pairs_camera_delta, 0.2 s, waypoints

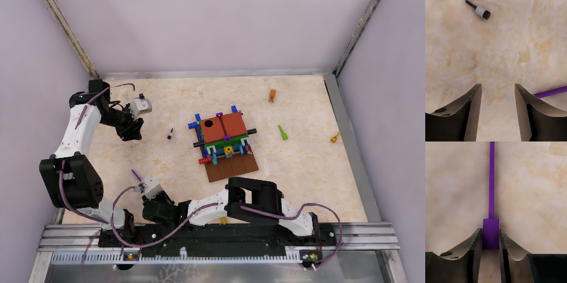R -216 208 954, -58 -34 74, 75 -59 32, 18. L -269 -34 936, 56 16 81, 43 78 -45, 39. Camera 945, -3 -49 -87

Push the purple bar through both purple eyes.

R: position x=+1 y=-16 z=-29 rotation rx=+0.0 ry=+0.1 rz=+0.5 grip=-18 | L: position x=+0 y=+0 z=+0 grip=+1
